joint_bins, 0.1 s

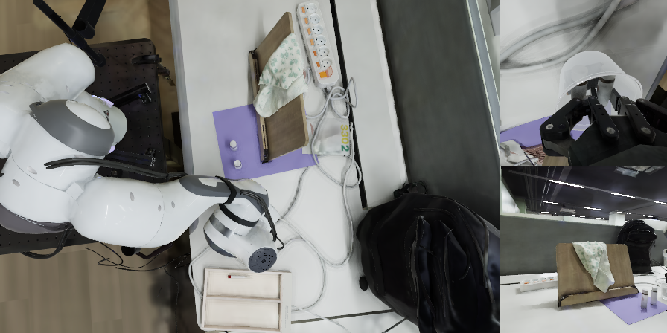R joints -64 40 23 -113 -4 128 -122, 400 -305 44, -14 39 -91, -97 12 21, 29. Camera 435 -314 1084, 1 12 -99, 99 -12 0

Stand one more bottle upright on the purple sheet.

128 128 128 128 128 127 128 82
